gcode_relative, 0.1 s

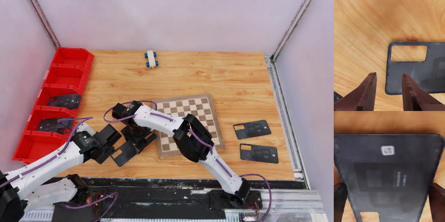R 220 112 13, 0 -2 -100, -73 -68 2, 76. L 159 215 74, 41 21 -89, 72 -67 17, 23. Camera -157 -26 992, 49 0 -87, 2 -100 1

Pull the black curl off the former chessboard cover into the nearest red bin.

T1 G91 G1 X-0.3 Y-0.5 Z-1.0 A-0.3 B-0.1 C0.0 S69.1
T2 G91 G1 X-2.9 Y-5.4 Z-2.8 A0.3 B0.0 C-1.0 S23.4
